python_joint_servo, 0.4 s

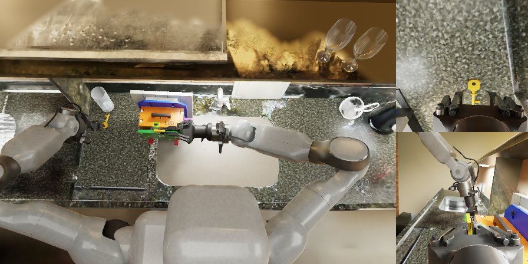R joints 32 41 -92 110 72 23 -20, 398 121 237, 5 99 -13, 99 -3 13, 11. L joints -81 -32 148 -98 72 -27 -5, 483 437 66, 33 -9 -94, 26 97 -1, 43. Camera 50 -5 1217, 33 -1 -94, 1 -100 1
right.servo_j([0.564, 0.718, -1.604, 1.913, 1.250, 0.401, -0.340])
right.gripper.move(0.011)
left.servo_j([-1.409, -0.550, 2.590, -1.706, 1.261, -0.477, -0.081])
left.gripper.move(0.043)

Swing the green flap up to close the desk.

right.servo_j([0.562, 0.733, -1.592, 1.876, 1.326, 0.384, -0.400])
right.gripper.move(0.010)
